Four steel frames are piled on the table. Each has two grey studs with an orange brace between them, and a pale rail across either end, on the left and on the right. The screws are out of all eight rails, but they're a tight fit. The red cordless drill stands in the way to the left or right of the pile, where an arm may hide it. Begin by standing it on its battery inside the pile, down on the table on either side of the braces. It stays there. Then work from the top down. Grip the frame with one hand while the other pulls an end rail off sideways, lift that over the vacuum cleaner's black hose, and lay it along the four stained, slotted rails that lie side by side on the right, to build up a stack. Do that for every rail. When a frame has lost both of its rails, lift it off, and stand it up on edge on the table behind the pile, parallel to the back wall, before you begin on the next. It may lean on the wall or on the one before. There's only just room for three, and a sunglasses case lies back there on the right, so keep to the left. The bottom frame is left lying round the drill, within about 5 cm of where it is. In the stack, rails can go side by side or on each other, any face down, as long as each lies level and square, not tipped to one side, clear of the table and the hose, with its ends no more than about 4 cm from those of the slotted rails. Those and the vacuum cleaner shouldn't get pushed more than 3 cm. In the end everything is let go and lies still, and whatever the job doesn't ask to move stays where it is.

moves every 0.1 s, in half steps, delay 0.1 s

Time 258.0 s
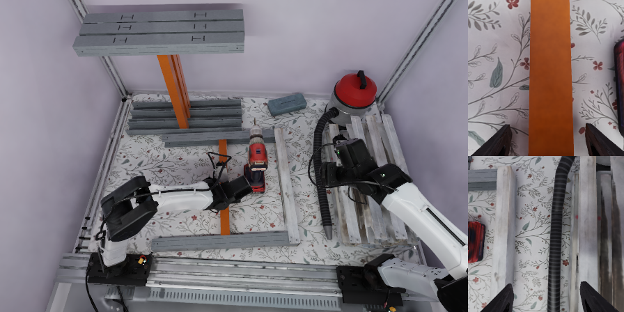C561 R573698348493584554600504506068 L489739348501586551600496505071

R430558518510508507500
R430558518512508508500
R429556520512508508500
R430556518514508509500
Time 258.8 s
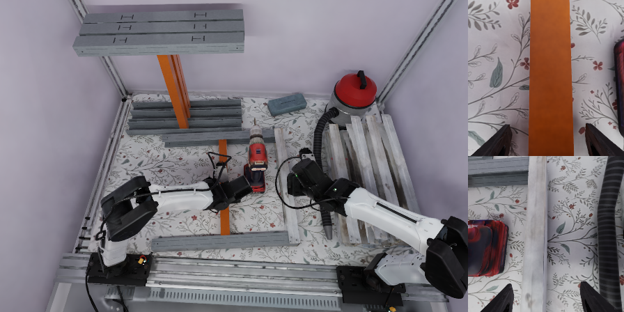C561 R551715349488579561599508508068 L489739348501586552600496505071

R470528512507506503500
R481524509505506503500
R486524507504506502500
R489522506
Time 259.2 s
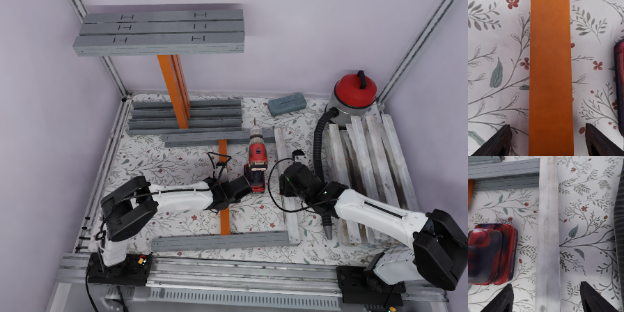C561 R546718350486576564599511508068 L489739348501586552600496505071

R489522506
R488524503
R488524501501504498500
R488520501
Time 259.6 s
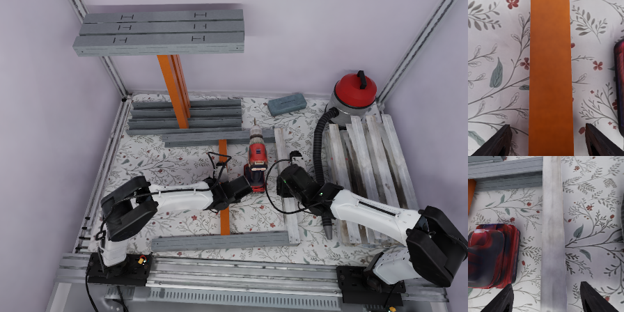C561 R544720351486575564599512508068 L489739348501586552600496505071

R494516504
R499516502
R504516502
R504514500
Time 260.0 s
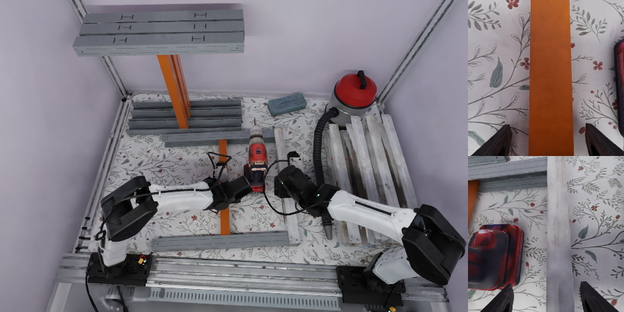C561 R542721351485574565599513508068 L489739348501586552600496505071

R504516500
R504516500
R504514500
R504508500
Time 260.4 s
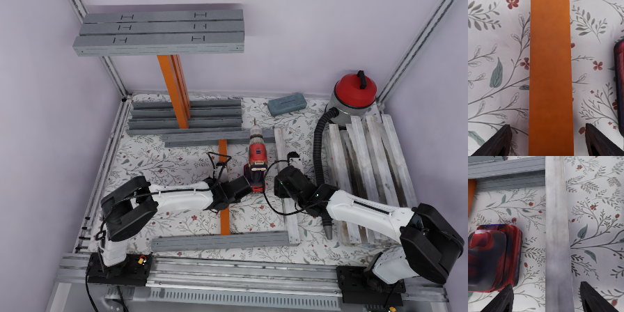C561 R543722351486575565599512507068 L489739348501586552600496505071

hold
hold
hold
R502512496497498496500
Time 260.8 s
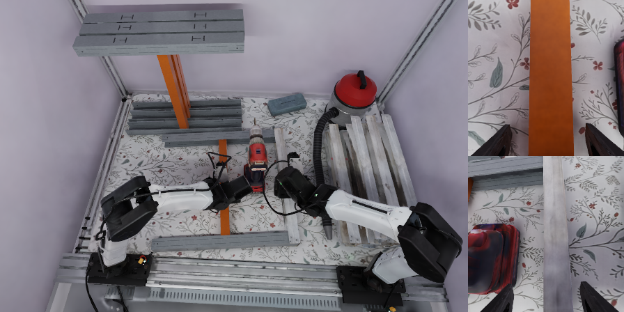C561 R543722351487575565599511506068 L489739348501586552600496505071

R504522495496498494500
R508544493492500489500
R511562492487498485500
R511572490486498482500
R512574488484498482500
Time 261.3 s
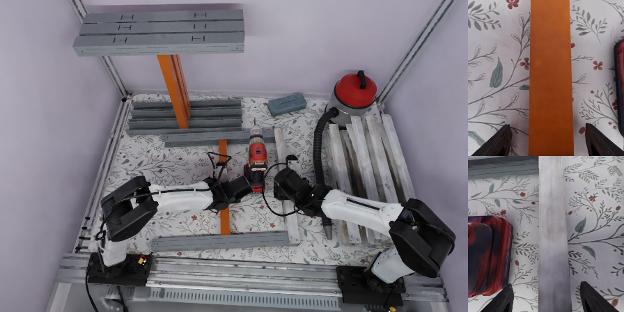C561 R544729350491578562600507506068 L489739348501586552600496505071

R509560491487498485500
R508546493490498489500
R504524497496498494460 L498500499500500500460
R500508500499498497460 L500500500500500500460
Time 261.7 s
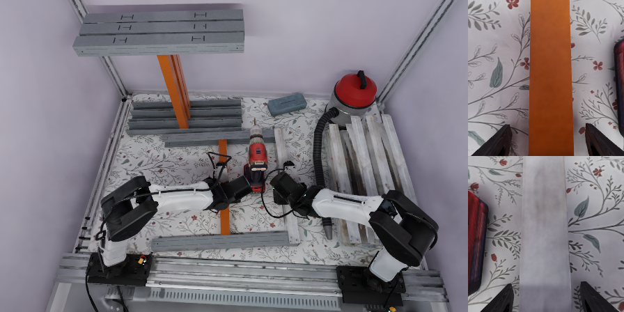C561 R546738349498583556600499505061 L489739348501586552600496505064

R497500501500498500460 L500498500500500500460
R502500501500502500476 L500498500500500500477
R502500501500502500477 L496498498499500502480
R502500501500502500477 L496498498499500502480
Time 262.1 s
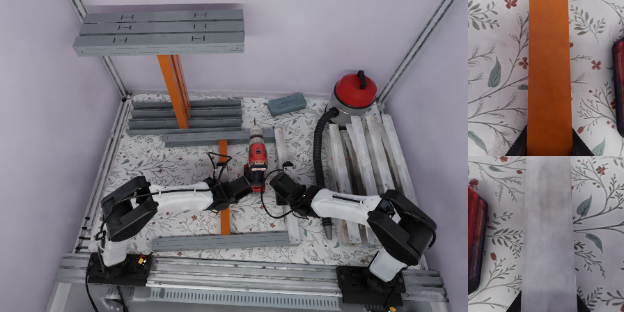C561 R545739349498583556600499507034 L489739348501586552600496504031

L496498498500500500480
R532500497498506499490 L496500498
R562500494498512499490
R589500489496516498490
R590500487497516496490
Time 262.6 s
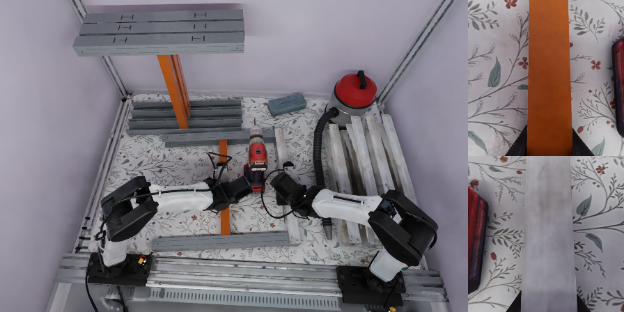C561 R546739348496583556600501506034 L490739347502586552600496504031

R583500493499516475490 L492500503
R572500501500516458490 L482500509501494503490
R568500506501516441490 L479500512500492504490
R567498507505516429490 L481500513500492504490
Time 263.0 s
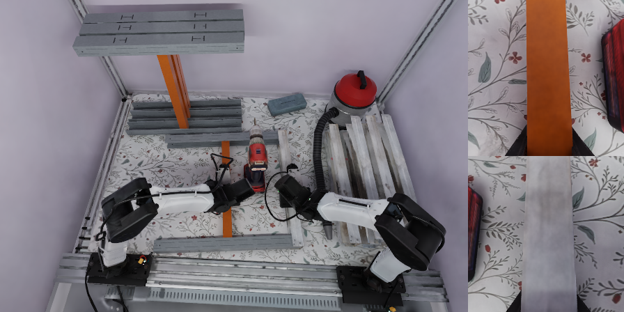C561 R548739346497583556600500506034 L491739346504586551600495501031

R569498508503516455490 L481498511501492503490
R573500505501514485490 L483500512501494503490
R573500505500512509490 L484500510499494502490
R575500504498510523490 L484500510499494502490
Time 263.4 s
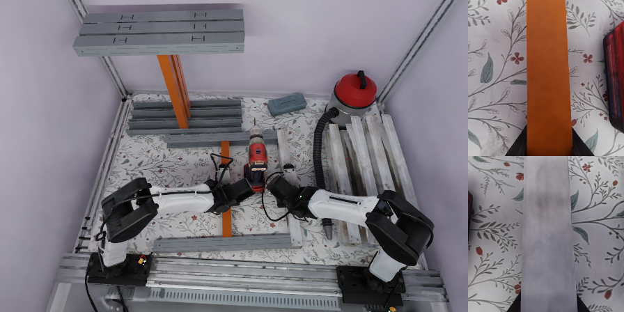C561 R548739347505583556600491504033 L491739346503586551600495501031

R573498505499510497490 L484498510499494502490
R568498506502512468490 L483500512501494503490
R565500508503512446490 L480500515501492503490
R564498510506512432490 L480500515501492503490
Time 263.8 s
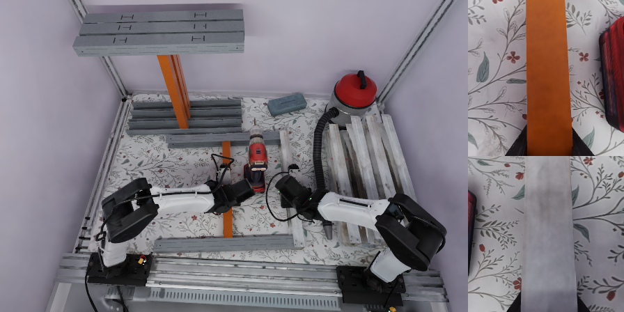C561 R549739346498583555600499505033 L492739346504586551600495501031

R566496509503512455490 L481498513501492503490
R572498507501512483490 L481498513499492502490
R573500505500510509490 L483500512499492502490
R575500504500510524490 L485500513500492500490
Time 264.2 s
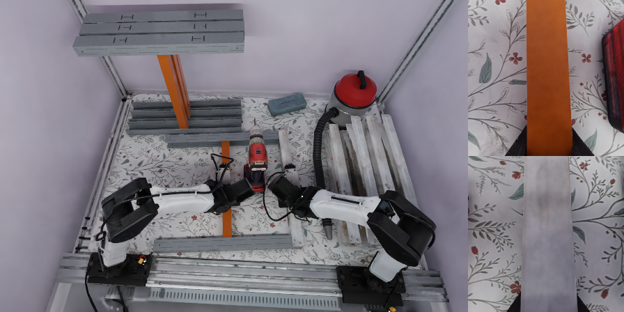C561 R549739346505583556600491504033 L491739346504586552600495501031

R572498507501510498490 L486498511500492500490
R565498506503510466490 L484500510499492502490
R565500508502512444490 L479500512499492502490
R562498509505512429490 L479500512499492502490
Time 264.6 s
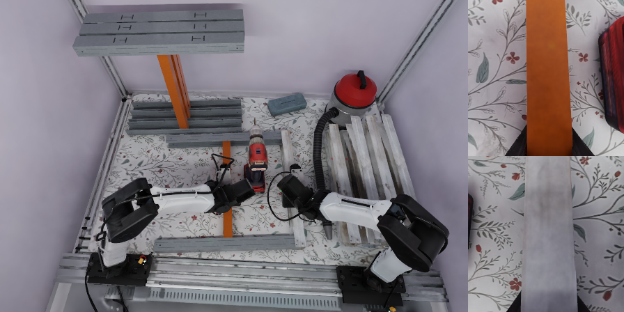C561 R550739346498583555600500504033 L492739346504585552600495500031

R565496508503512455490 L481498513499492502490
R571498505501510485490 L484498510499492502490
R573500504500510509490 L485498508500492500490
R576500503500510524490 L487498509500494500490
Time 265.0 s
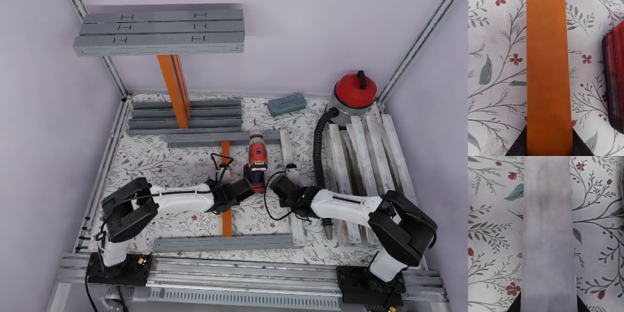C561 R550739347505583556600491503033 L491739346504586552600495501031

R571498505502510496490 L487498509500494500490
R566498505503510466490 L485500508499494502490
R564500506503510442490 L482500509501492503490
R561498507505510427490 L482500509501492503490
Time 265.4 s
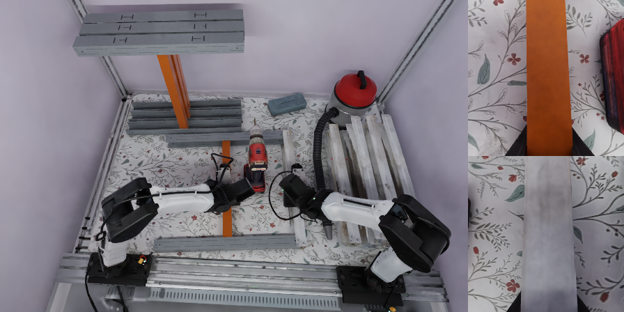C561 R551739347497583555600501503033 L492739346504586552600495500031

R565496506503510451490 L485498508499492502490
R572498503501510483490 L488498507500492500490
R574500502500510509490 L488498507500492500490
R577500501498510523490 L488498507500492500490
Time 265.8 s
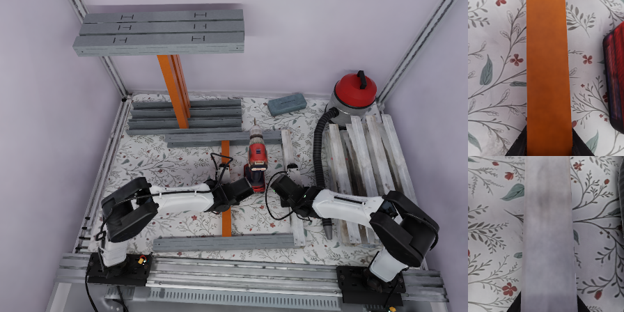C561 R551739347505583556600492503033 L491739346504586551600495501031

R571498505500510496490 L488498507500492500490
R565498502501510465490 L488500507502494501490
R555500501502506439490 L487500505501494503490
R546498502504502427490 L489500506501494503490
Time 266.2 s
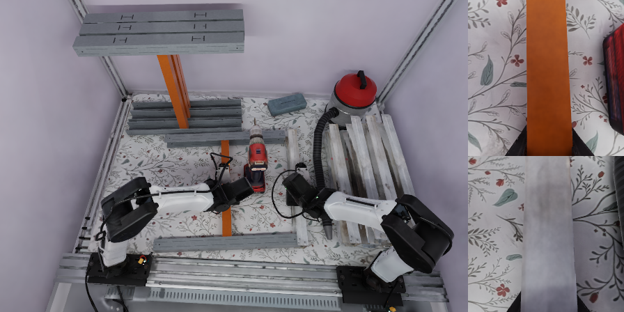C561 R555739347501583555600501498033 L491739347503586552600495502031

R547498500502498454490 L491498505
R552498498501498485490 L496498505
R556500498499500511490 L496498505
R557502496498498523490 L496498505
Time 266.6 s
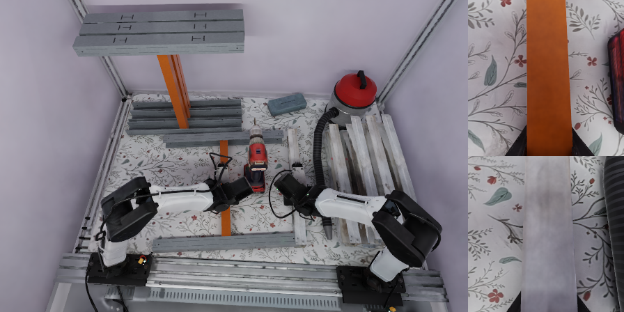C561 R555739348509583556600491497033 L490739347502586551600496502031

R546500497499494497490 L496498505
R530500497499490469490 L495498502
R515500496500486445490 L496500503
R512498497499488431490
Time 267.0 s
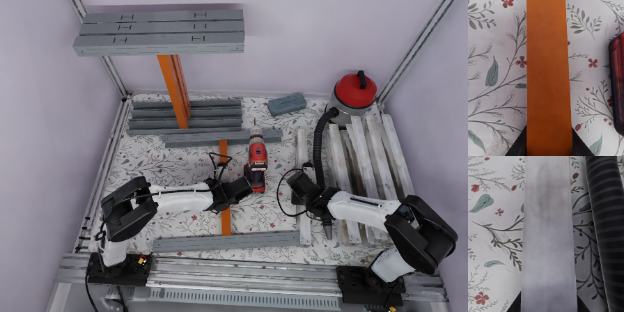C561 R560739348505583555600498493033 L490739347502586551600496503031

R523498498500490458490
R537498497501494489490 L504498502
R546498495499498511490 L504498502
R545494494498496519490 L504498502
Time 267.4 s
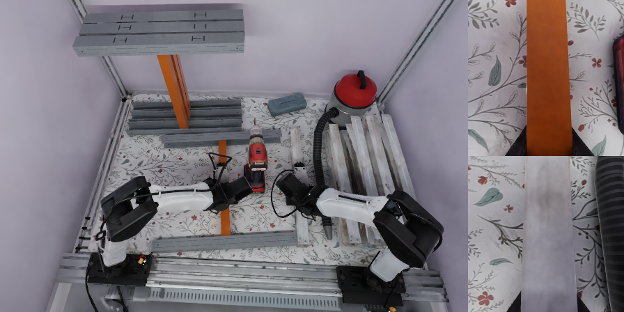C561 R558738348512582556599488496033 L489739347501586551600497504031

R537488496498494519490 L504498502
R514486502499492517490 L505496503
R498484504500490513490 L505496503
R487484505501490512490 L505496503
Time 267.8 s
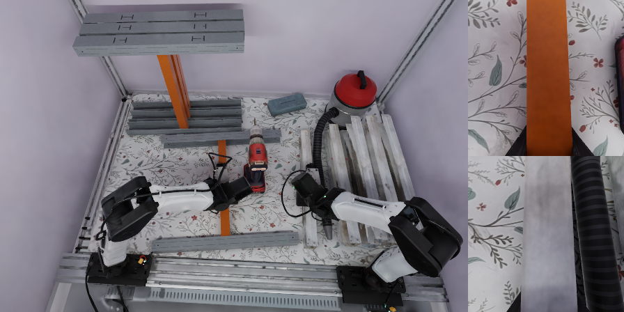C561 R565739347508584554600494494033 L489739347500586551600497504031

R487484505500490509490 L505496503
R487484505500492509490 L505496503
R488484503501492507490 L504496502
R489486504501492507490 L504496502
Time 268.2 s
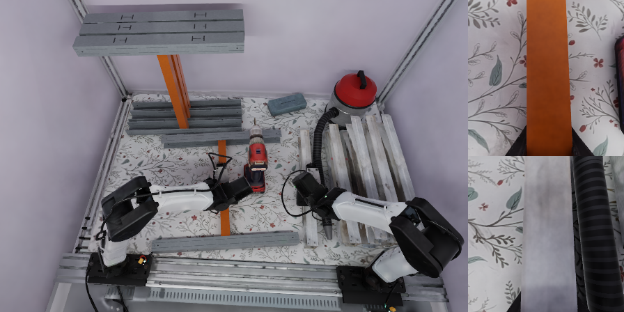C561 R565739347506584554600496495033 L489739347500586551600497504031

R493488506502494505490 L504496502
R497490505
R502494505
R500496504
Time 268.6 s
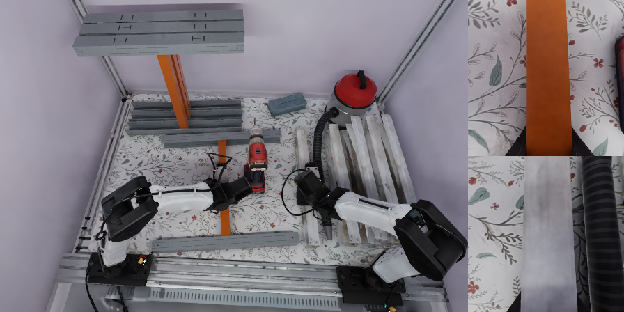C561 R563737347501584553600499499033 L489739347500586551600497504031

R500498504
R500498504
R500498504
hold
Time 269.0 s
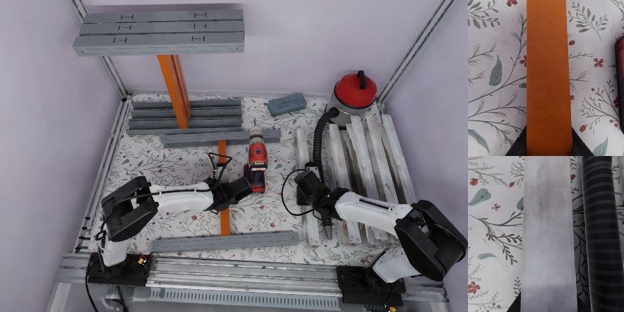C561 R563737347501584554600499499033 L489739347500586551600497504031

hold
hold
hold
R497486501502498496490 L514504493497506496532
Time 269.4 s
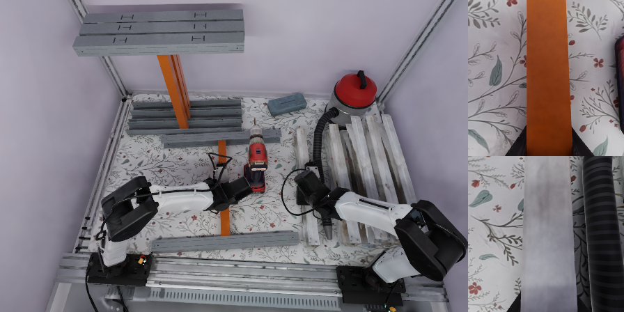C561 R563737347501584554600500499033 L489739347500586551600497504031

R493470501503494495490 L524512487495512496532
R485444499502488492490 L526496488497512492529
R479418503502484490490 L532482484497516488500
R478388505504486491490 L533440487501514478505
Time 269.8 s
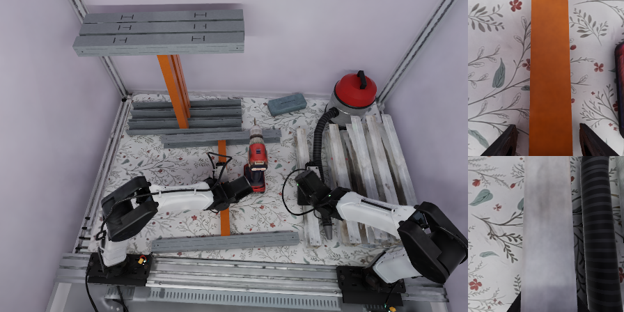C561 R563735347501584554600498501033 L489738348499585553600497506061

R481374502504488491490 L535396492508514468500
R494380493500494491490 L524390487509512471500
R506392487496496489490 L509408482509512480500
R510410483493498488490 L492450474503510493500
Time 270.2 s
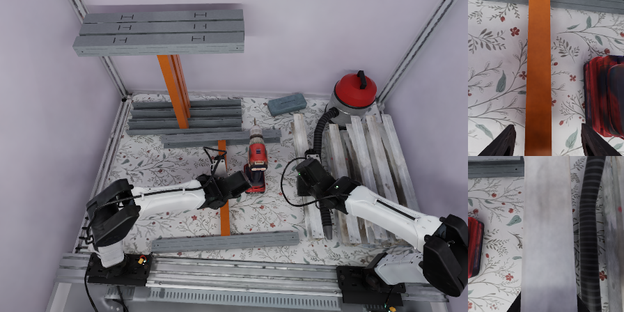C561 R560716349498582558600499505033 L491724349509581558599485506063

R513414482493498488490 L482480467498510504500
R515410483494500489490 L476488462497510505500
R514408484495500491490 L477486460497512505500
R527404484497502492490 L474482457499512506500
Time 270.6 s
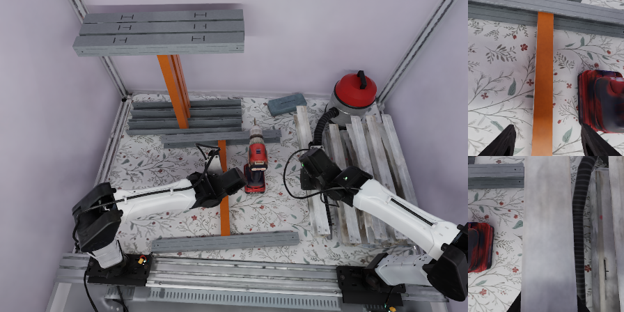C561 R560703349500583556600497504033 L487717349508578562598483508063

R539406483497502492490 L473482454499512506500
R546414482497502492490 L471488453498512508500
R567428481497502492490 L472494451498514510500
R580442480494502493490 L472494451497514512500
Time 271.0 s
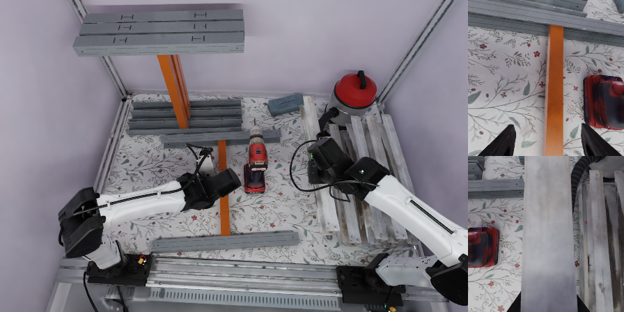C561 R564690348501582557600497503033 L481710347505576565598484511063

R583454479494502493490 L476498453495516511500
R583470479495500496490 L475498451495516511500
R578486479495496497490 L473496450497514512500
R568498481496494500490 L475500451497514512500
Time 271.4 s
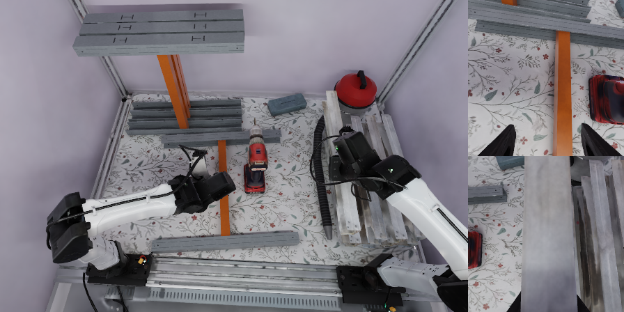C561 R578683346506582557600494497033 L476706344503574567598487511063

R560532480492492498490 L470496451497514512500
R547556485489490499490 L462494449496514514500
R530576492491488500490 L457490446497514516500
R517580501496488503490 L455488446497512516500
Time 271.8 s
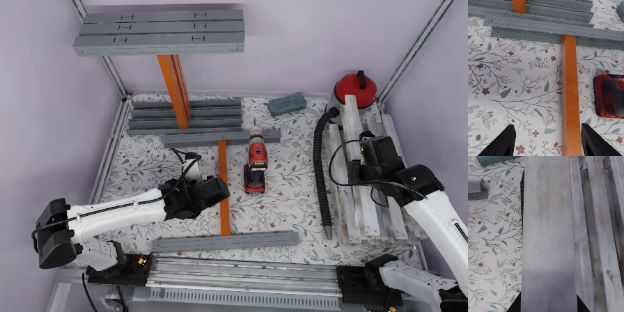C561 R591687343509583555600492495033 L471701340500572569599489511063

R498578510502488505490 L455490446496512518500
R486570516506488507490 L456498448496512518500
R482546520507490508490 L467508458494512517500
R481536522507492508490 L477514465493512514500
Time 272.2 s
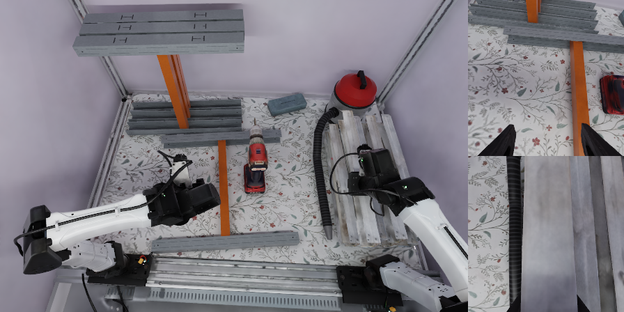C561 R594701341510585552600491497033 L464695336497570572599492511063

R482528520507494508490 L486522469491512514500
R483530517506494507490 L492524470492514512500
R485530513504494506490 L496522471490514511500
R485522513504494506490 L499522473491514509500
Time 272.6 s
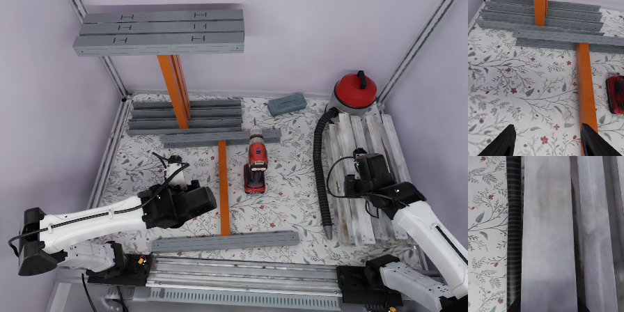C561 R594707342509584554600491498033 L461693334495569572599495512064

R485518513504494506490 L501524474491514509500
R486516511503494508490 L501522474491514509500
R487518509501496507490 L501520474492514507500
R487520509499496506490 L499520473492514507500
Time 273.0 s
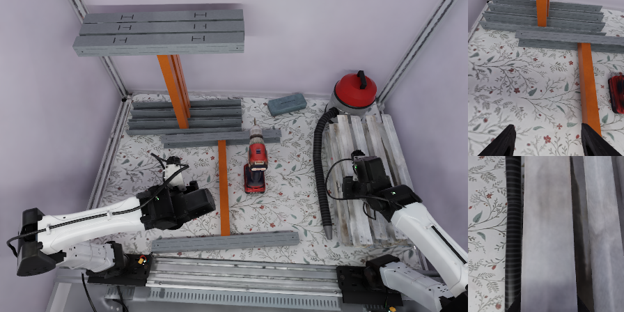C561 R594710342508583555600492498033 L460693334493569573599496512064

R485518508500496504490 L501518474492514507500
R485516508500496504490 L503522475490514506500
R486514507499496506490 L504524478489514508500
R489510506497496505490 L506526478490514506500
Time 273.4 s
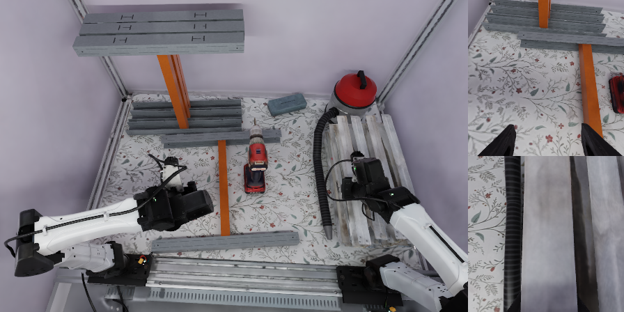C561 R594712343508583556600492498033 L459692333493568573599496513064

R487508505497496505490 L508526477490516506500
R487506505497496505490 L510524478490516506500
R487508505497496505490 L510526478490514506500
R489506506498496504490 L509524482490514506500
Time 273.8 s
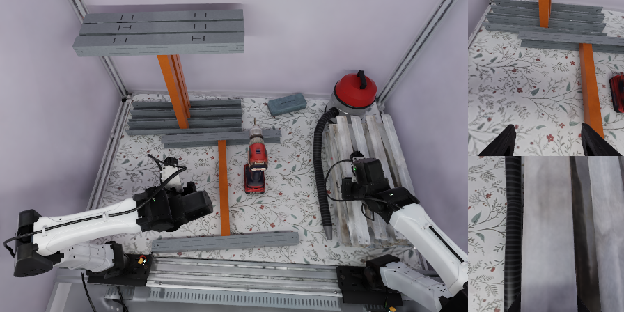C561 R594712343507583556600493498033 L458692332493568573599497512064

R492506503 L509520486491512505500
R495502502 L509514491493508501500
L510506494495504497500
L508502497
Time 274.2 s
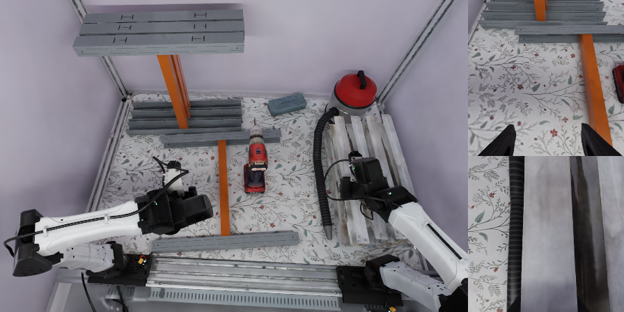C561 R592713343505583555600494499033 L459694331494570571600501507064

L504502500
L502500501
hold
hold
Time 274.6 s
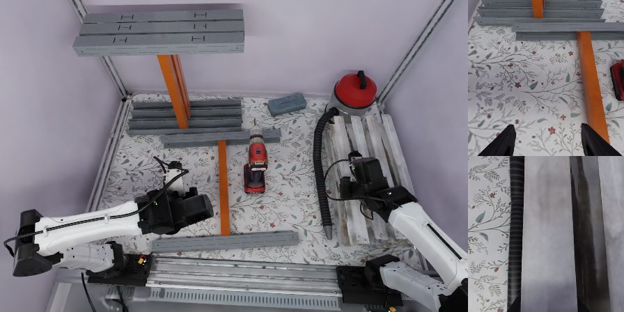C561 R592713344505583555600495499033 L459695330496571570600500506064

hold
R502510501
R502520501
R502530501
R502534501
R501522503
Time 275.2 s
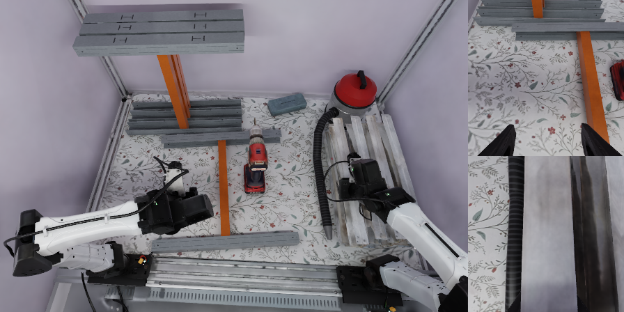C561 R592716343505584555600494500033 L459695330496571570600500506064

R500510504
R501508503502500501514
R502508501500500500512
R502508501500500500511
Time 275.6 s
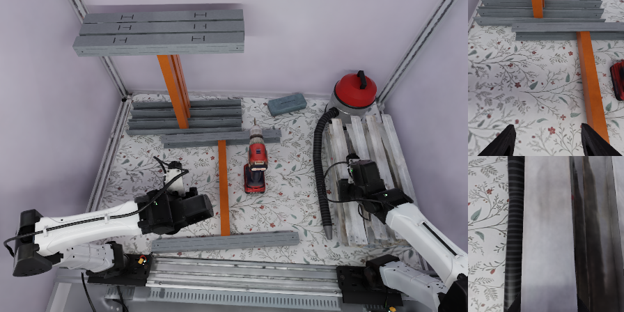C561 R592717344505583556600495500039 L459695330496571570600500506064

R503512493
R505516489494500499500
R506516487492500498500
R504510491494500499500
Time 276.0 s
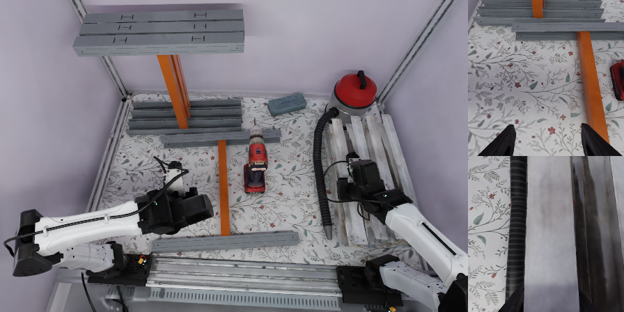C561 R592717345504582558600495500044 L459695330496571570600500506064

R502506492
R502490492
R502472492
R500430491496500500513
R500386496497500501513
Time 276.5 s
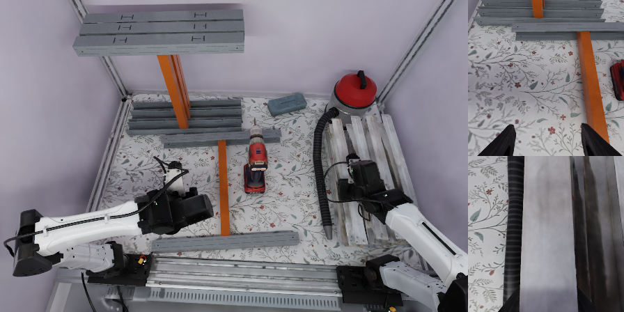C561 R593717344505583555600494500046 L459695330496571570600500506064

R486356498513500501515
R475356488522500501507
R458392471530500501506
R449414467538502498500
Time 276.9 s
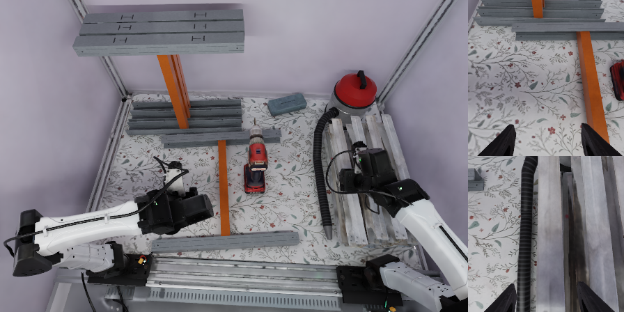C561 R590699345503580560600495502063 L459695330496571570600500506064

R460436477538506500500
R477450487533512500500
R500470500524516500500
R506478507517516501500
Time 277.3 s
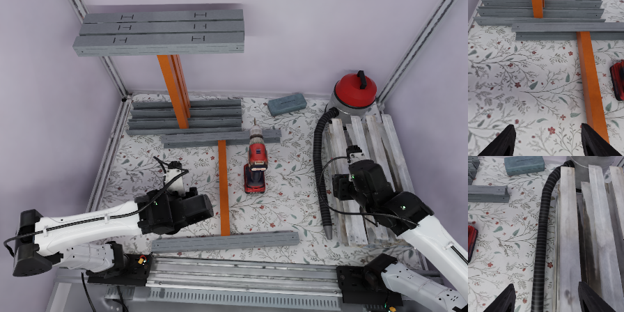C561 R582691340500571570600494506064 L459695330496571570600500506064

R506480507514512502500
R506478507514510504500
R502480505512508503500
R500480504511506505500
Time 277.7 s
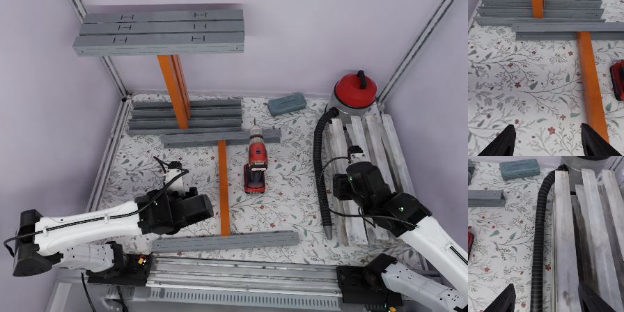C561 R582691340503569572600493502064 L459695330496571570600500506064

R500482504509506504500
R501488503507504503500
R501492503
hold
